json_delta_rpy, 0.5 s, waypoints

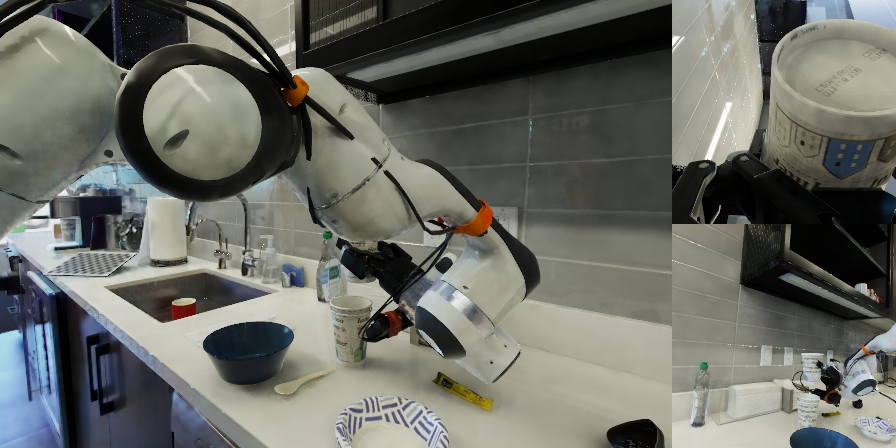R 659 21 257, 9 89 45, -100 10 2, 77. Camera 110 -428 358, 74 67 -10, 67 -74 -1

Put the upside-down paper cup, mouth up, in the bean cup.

{"arm": {"position": {"x": -3.5, "y": 11.9, "z": -8.0}, "rotation": {"roll": -0.8, "pitch": -1.1, "yaw": -0.8}}}
